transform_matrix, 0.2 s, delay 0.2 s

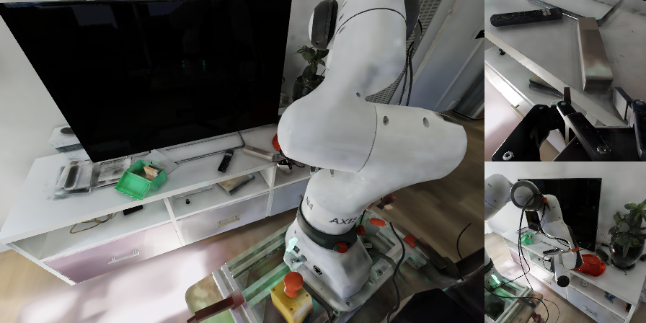R 416 -234 213, 75 45 -48, 51 -86 -1, 55. Camera -129 297 898, 62 -38 -68, -52 -85 0
matrix: 0.417 0.515 0.749 0.416 0.244 -0.857 0.453 -0.234 0.876 -0.006 -0.483 0.213; gripper: 0.055

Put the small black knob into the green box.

matrix: 0.472 0.506 0.722 0.373 0.268 -0.862 0.430 -0.201 0.840 -0.009 -0.542 0.223
